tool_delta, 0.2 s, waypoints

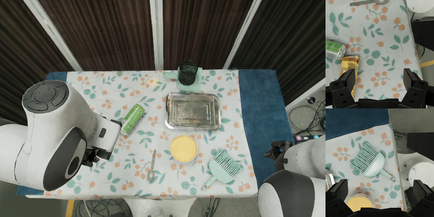R 288 596 61, -1 100 2, -19 1 -98, 85. L -193 620 139, -2 100 -3, -27 -3 -96, 64. Camera 911, -1 92 39, 100 1 0

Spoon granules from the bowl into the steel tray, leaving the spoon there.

L526489549496505537467
